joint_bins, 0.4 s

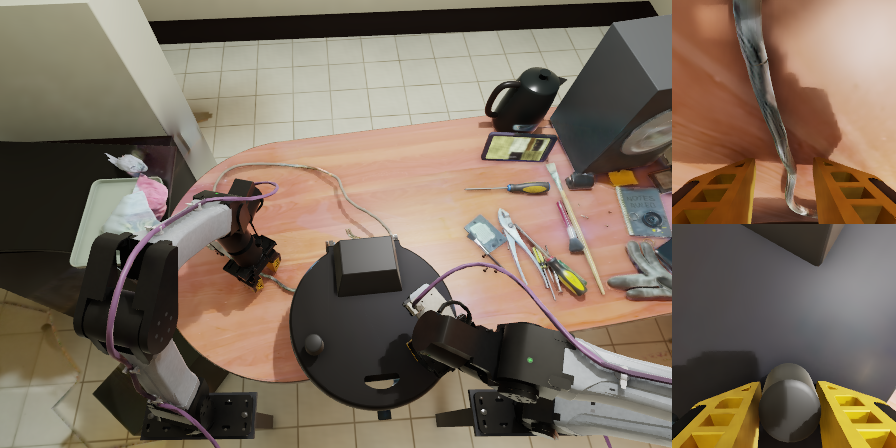R joints 70 59 42 -50 16 30, 121 -111 115, 39 27 -88, 59 -81 1, 33. L joints -13 106 64 -53 15 -68, 273 203 13, -16 -22 -96, 83 -56 0, 35. Camera -26 36 830, 46 1 -89, -1 -100 -2

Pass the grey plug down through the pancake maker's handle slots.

128 128 128 128 128 128 49 128 128 127 129 129 129 0
